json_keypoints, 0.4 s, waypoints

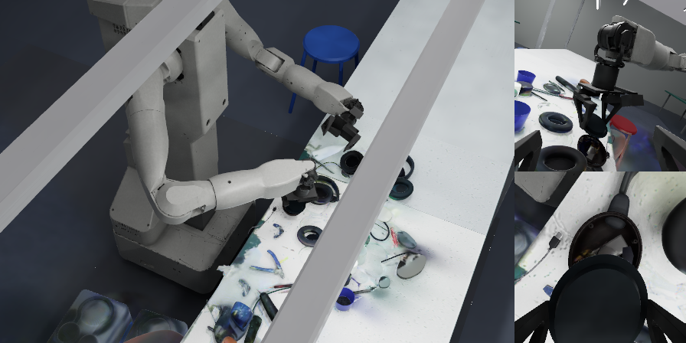R 529 -157 84, -20 11 -97, 77 64 -8, 75. L 570 76 187, 5 -98 17, -91 2 42, 89. Base. Camera 1025 -1424 1813, -30 58 -76, 89 45 0
{"right": {"points": [552.4, -170.3, 200.7, 492.5, -186.9, 87.7, 565.2, -126.7, 80.0]}, "left": {"points": [564.0, 194.2, 167.1, 521.0, 77.4, 210.1, 619.4, 74.8, 164.5]}, "base": [0.0, 0.0, 0.000]}

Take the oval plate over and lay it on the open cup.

{"right": {"points": [532.7, -151.6, 166.6, 472.2, -167.6, 55.1, 539.9, -111.5, 45.3]}, "left": {"points": [564.2, 194.4, 167.9, 520.5, 77.5, 210.8, 620.0, 74.9, 164.1]}, "base": [-0.4, 0.0, 0.000]}
